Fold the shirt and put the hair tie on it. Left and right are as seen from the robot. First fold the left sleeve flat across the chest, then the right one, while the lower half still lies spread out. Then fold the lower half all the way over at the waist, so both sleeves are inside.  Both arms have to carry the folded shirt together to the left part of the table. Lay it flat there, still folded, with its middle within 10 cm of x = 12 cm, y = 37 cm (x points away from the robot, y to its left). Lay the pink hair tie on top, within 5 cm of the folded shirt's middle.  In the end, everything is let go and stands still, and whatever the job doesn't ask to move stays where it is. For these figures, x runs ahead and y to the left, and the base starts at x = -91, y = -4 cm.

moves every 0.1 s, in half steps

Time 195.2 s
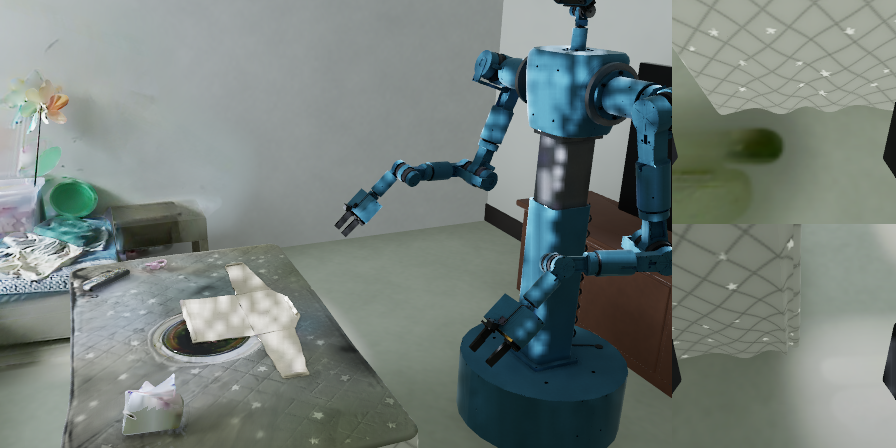C520 R501717818432570477469501595072e621675866 L588728623432568473466504594073e712677664 E500537

R507496492 L496494505501502496467
R516496485500500500500 L486486503500502496467
R531486462499498504500e514500514 L474472514502504490479
R543478446498498506500e520500514 L465462525504508482493
R560472430499498508500 L451446535506510479500
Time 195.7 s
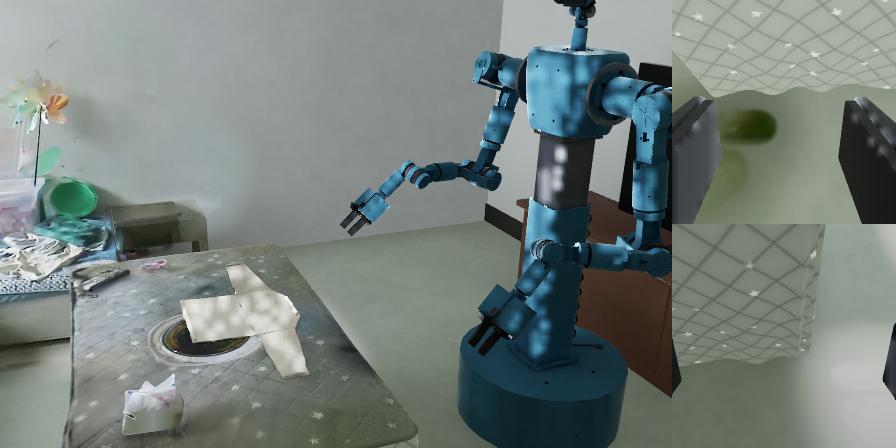C520 R507712809429566476469501595072e625675866 L586724628441578478470504595041e703676660 E500537

R571466413498498510500 L447440540505510474500
R575466406497496509500e556506459 L440434542505512474500
R575466406497496509500e553504460 L439434544508512473500
R575464408498496510500 L439434544508512473500
R576464404497498509500 L439434544507512475500
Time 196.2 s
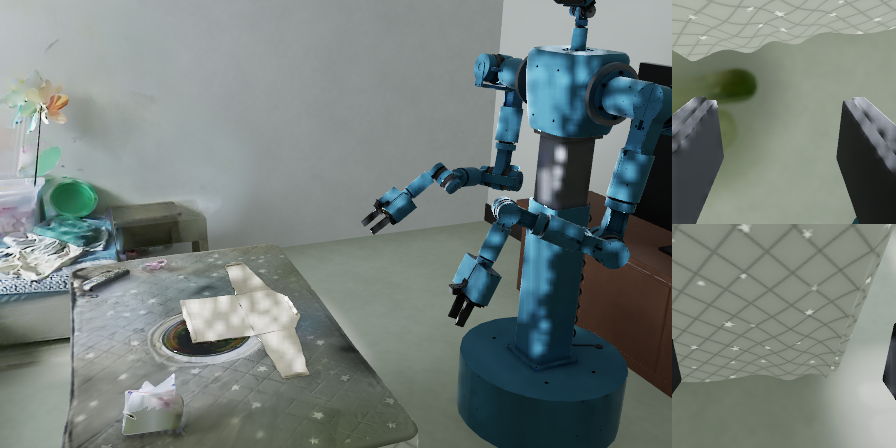C520 R526701784422557473467500594072e640677853 L573710641463592490481503598040e672667655 E500537

R574466410497498509500 L442436540506512477500
R571468413497496509500e528496476 L445438539506512477500
R558476430497498508500e505498493 L452448531505510481500
R544482446500496506500 L461456524504506484500
R530490466 L473468516503504491500
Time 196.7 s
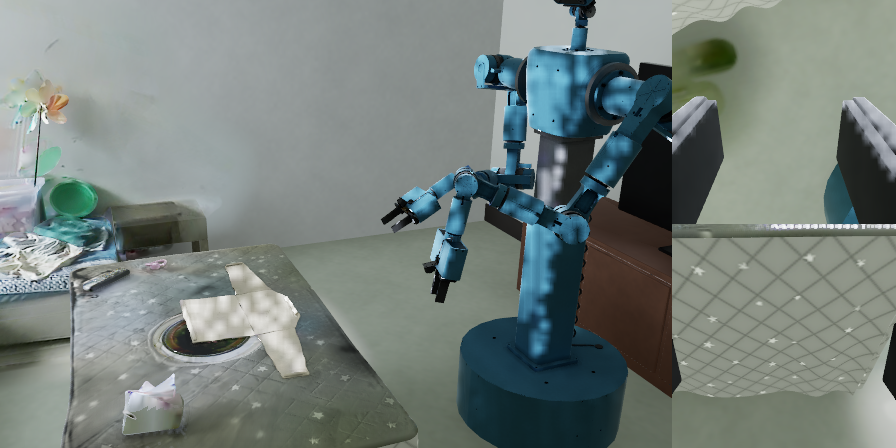C520 R540693766419550470465500594072e647676846 L563699651482598498490501599040e647653655 E500537

R521496478 L480478508501504496500e473470486
R510500491e479502511 L489488500e487482484
R503502499e474502518 L495492496
L495494496
R501504503 L495494496
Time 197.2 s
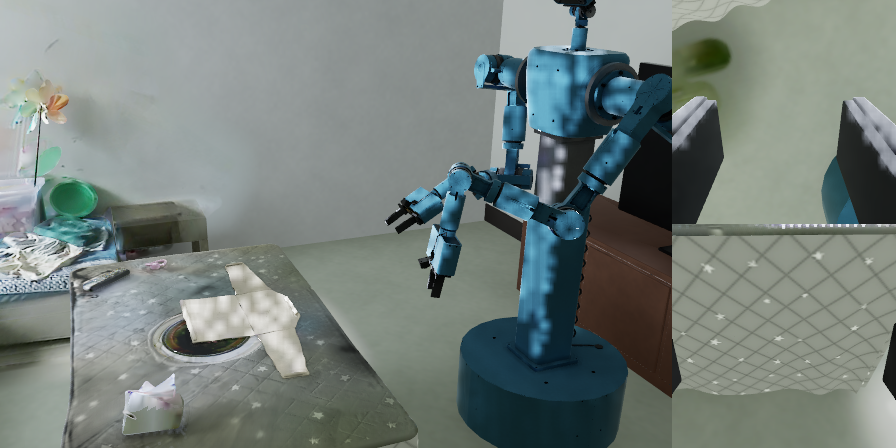C520 R542693764419550470465500594072e645676847 L562698653483599499492500600040e644650654 E500537

R501506503 L495494496
R501504503 L495494496
L498496499
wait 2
B505500501
B510499502
B515499503
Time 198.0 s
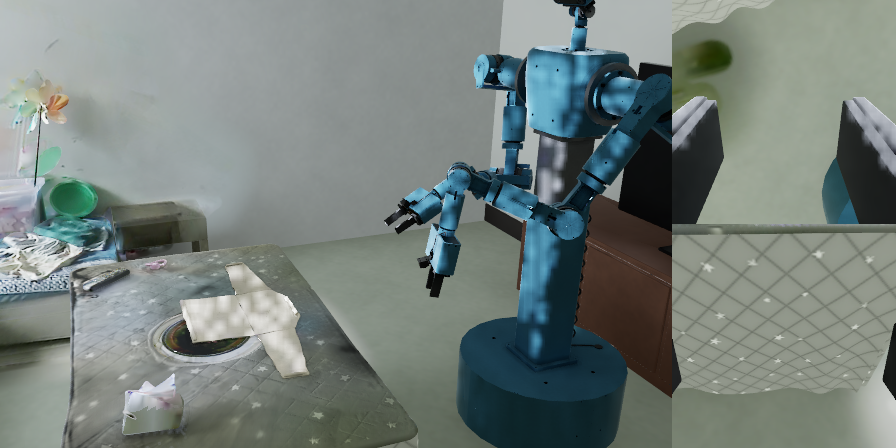C520 R541693764419550470465500594072e644676846 L560697652483599499492500600040e643649654 E500537

B518499504
B519498504
B519498504
B519497504
B519497504
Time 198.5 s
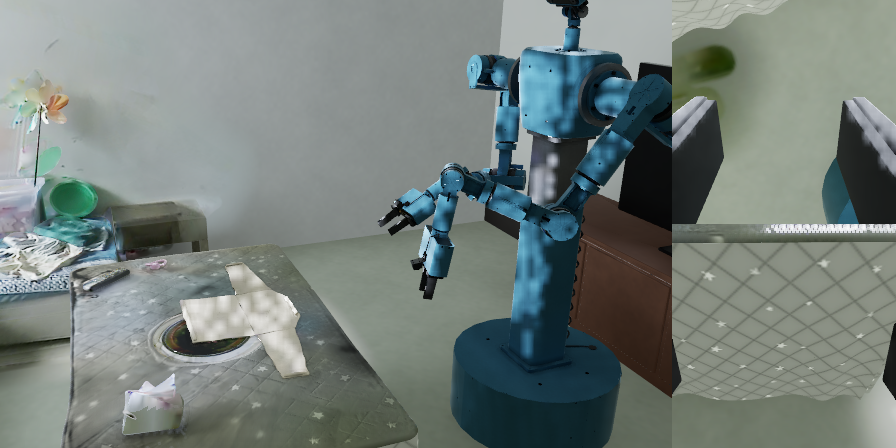C520 R536693760419550469464500593072e638676844 L556697649483599499491500600040e638649652 E500537

B519497504
B519497504
B519497504
B519497504
B519498504
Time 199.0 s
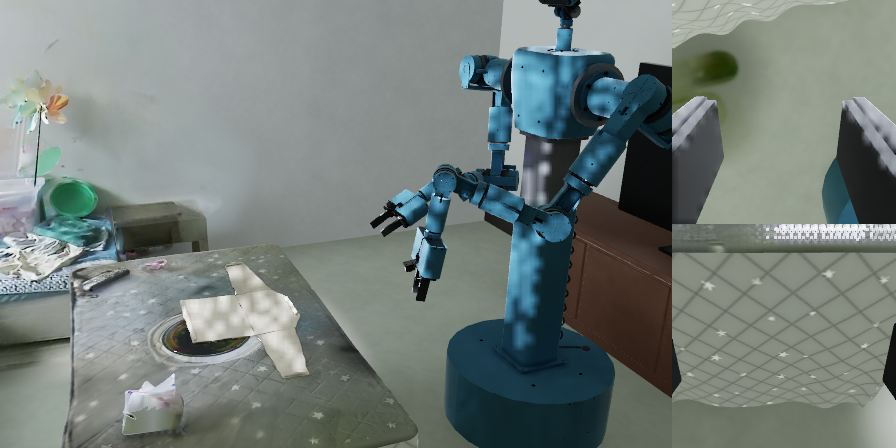C520 R530693758420550468464500593072e631676842 L551697646483599498490500599040e633649650 E500537

B519498504
B519498504
B519497504
B519497504
B519497504
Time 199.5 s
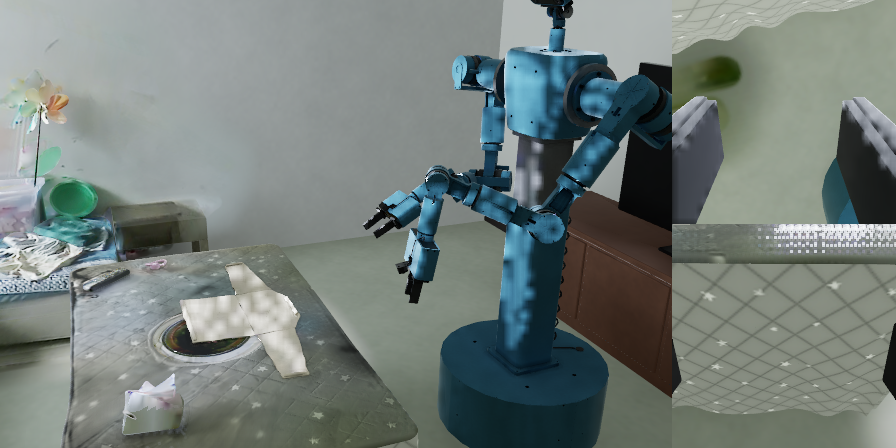C520 R524693754420550468463500593072e624676840 L546697643483599498489500599040e628649648 E500537

B519497504
B519497504
B519497504
B519497504
B519497504
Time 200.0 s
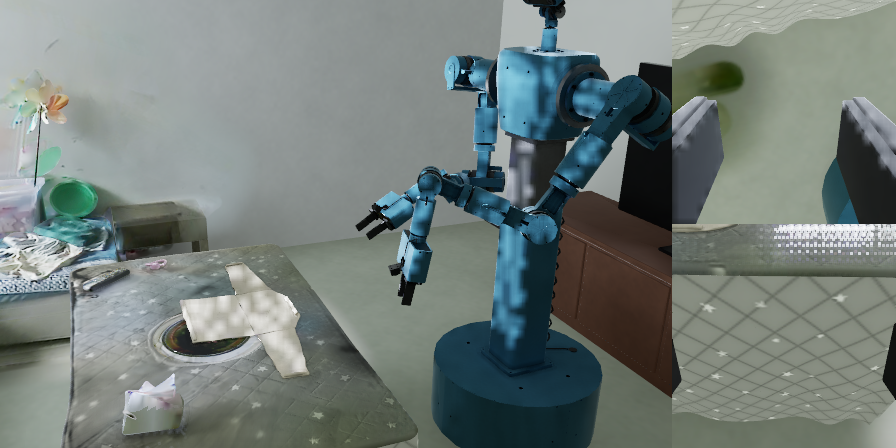C520 R518693751420550467462500592072e618676838 L541697640483599498488500599040e623649645 E500537

B519497504
B519497504
B519497504
B519497504
B519497504
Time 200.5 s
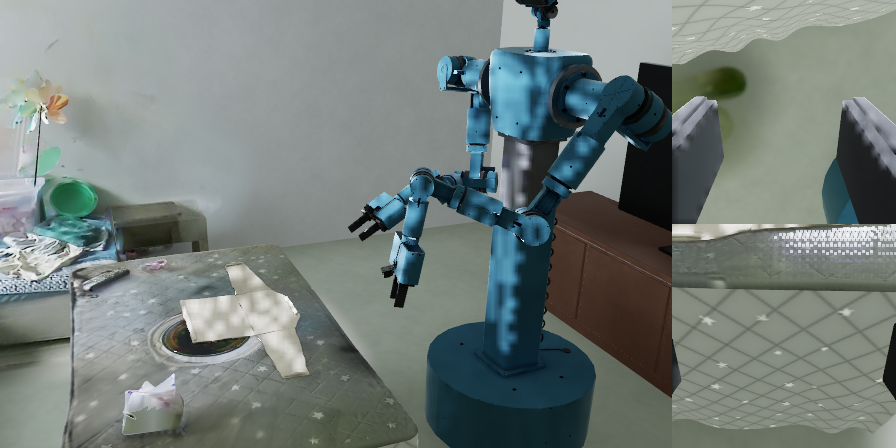C520 R512693748421550466461500592072e611676835 L536697638483599498487500599040e619649643 E500537

B519498504
B519498504
B519498504
B519497504
B519497504
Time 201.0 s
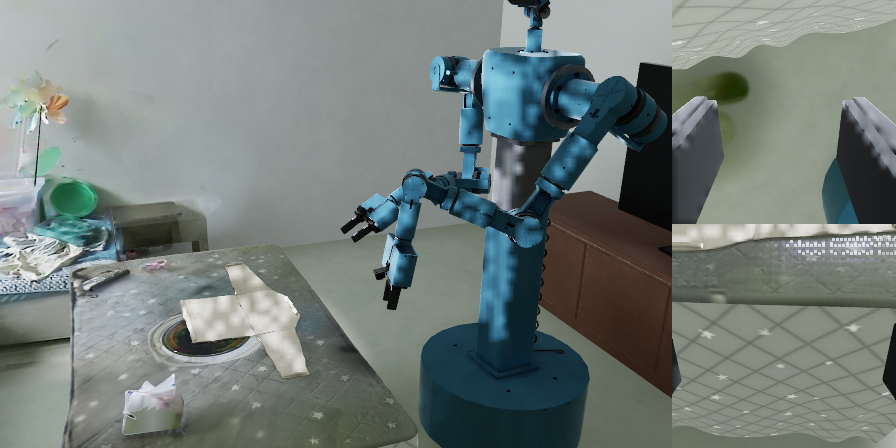C520 R506693745421550465460500592072e604676833 L531697634483599498486500599040e614649641 E500537

B519497505
B518497504
B518497504
B518497504
B519497504
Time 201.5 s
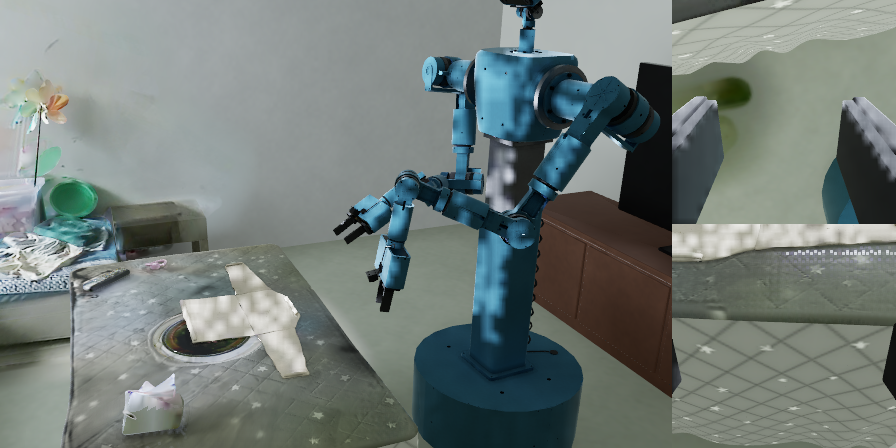C520 R500693741421550465459500591072e598676831 L527697631483599498485500599040e609649639 E500537

B519497504
B519497504
B519497504
B519498504
B519498504
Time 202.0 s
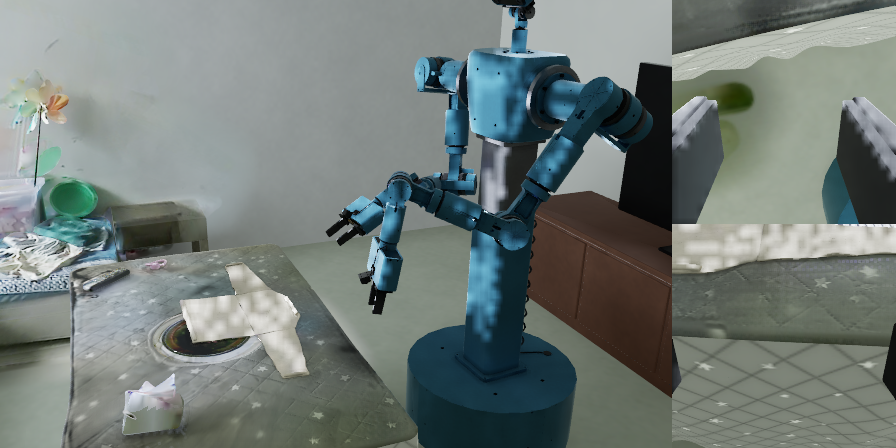C520 R495693738422550464458500591072e591676828 L522697628483599497484500599040e604649636 E500537

B519498504
B519498505
B519498504
B519498504
B519498504
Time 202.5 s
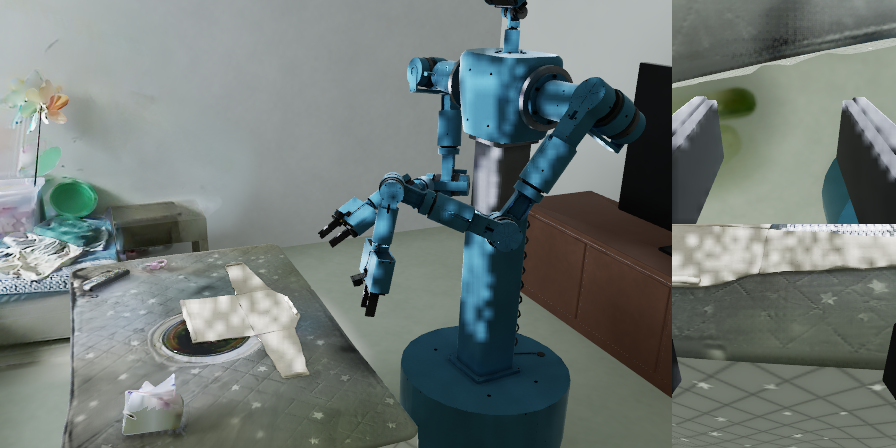C520 R489693735422550463457500590072e584676826 L517697625483599497483500599040e599649634 E500537

B519498504
B519498504
B519498504
B519498504
B519498504
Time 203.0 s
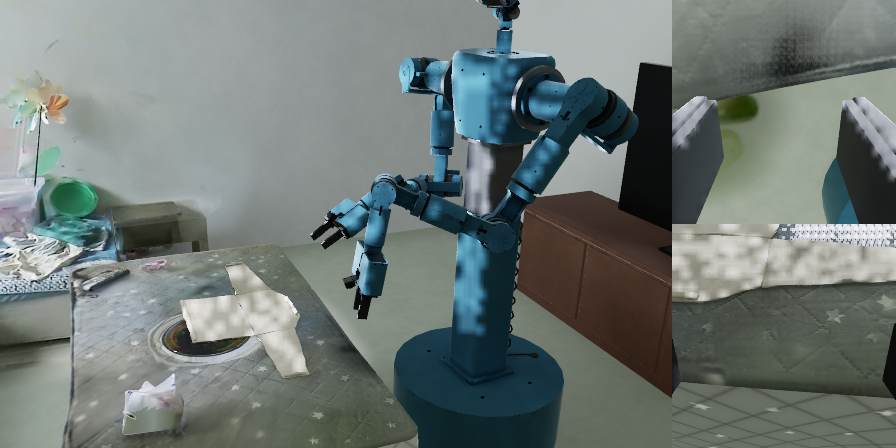C520 R483693731422550462457500590072e578676823 L512697622483599497482500598040e595649632 E500537

B519498504
B519498504
B519498504
B519498504
B519498504
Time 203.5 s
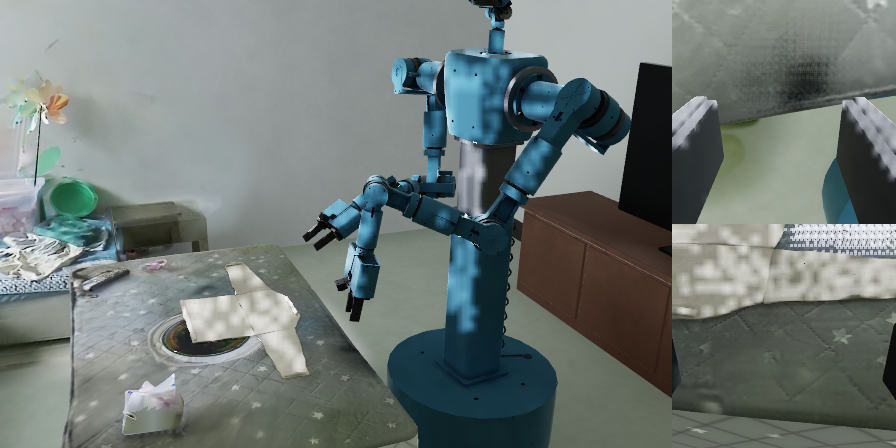C520 R477693728423550462456500590072e571676821 L508697619483599497482500598040e590649629 E500537

B519498504
B519498505
B519499505
B519499504
B519499504
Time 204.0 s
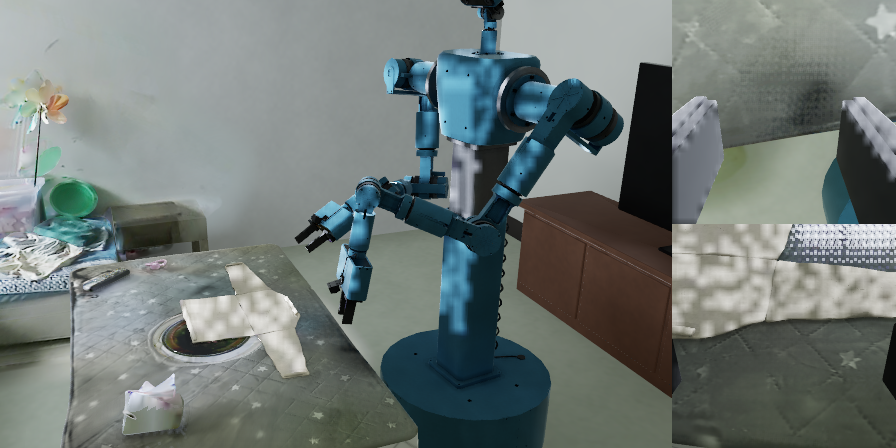C520 R472693724423550461455500589072e565676818 L503697616483599497481500598040e585649627 E500537

B519499504
B519499504
B519499504
B519499504
B519499504
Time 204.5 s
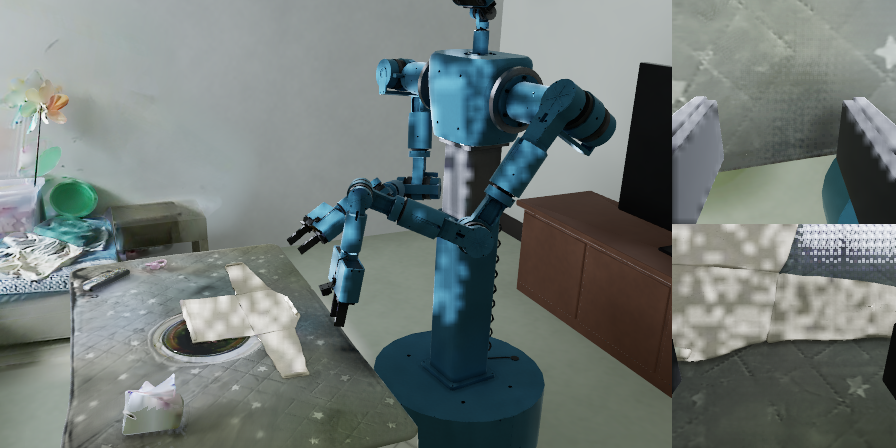C520 R466693721423550460454500589072e558676815 L498697613483599497480500598040e580649625 E500537

B519500504
B519500504
B519500504
B519500504
B519500504
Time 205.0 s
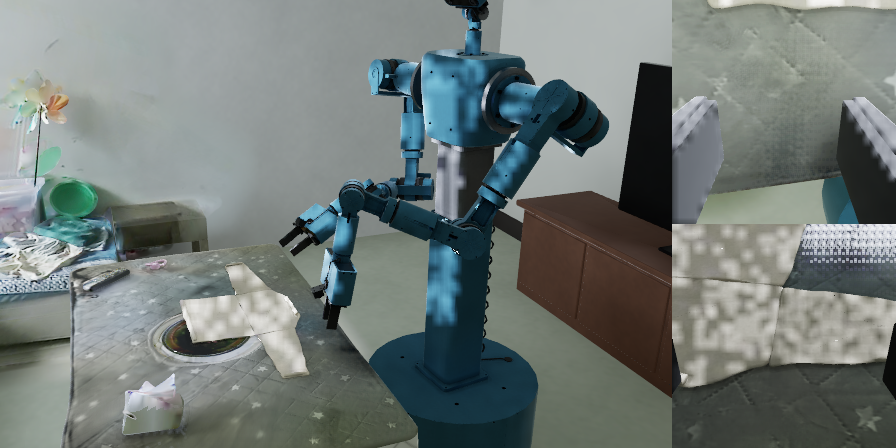C520 R460693717424550459453500588072e552676813 L494697609483599496479500598040e576649622 E500537

B519500504
B519500504
B519499504
B519499504
B519499504
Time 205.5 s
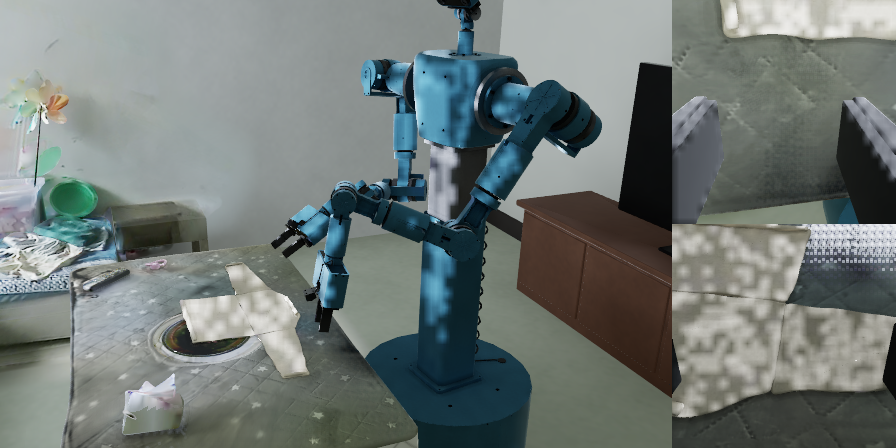C520 R455693713424550459452500588072e545676810 L489697606483599496478500598040e571649619 E500537

B519500504
B519500504
B519500504
B519500504
B519500504
